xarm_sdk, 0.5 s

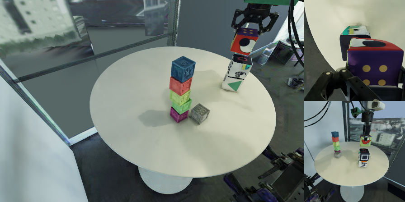R 607 -214 251, 0 -2 -100, 84 54 -1, 72. Camera 294 433 518, 59 -35 -72, -53 -85 -2
arm.set_servo_cartesian([607.0, -213.8, 251.4, -179.4, 1.3, 122.5])
arm.set_gripper_position(697)

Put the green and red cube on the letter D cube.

arm.set_servo_cartesian([585.8, -229.9, 229.8, -179.9, -0.1, 123.0])
arm.set_gripper_position(307)
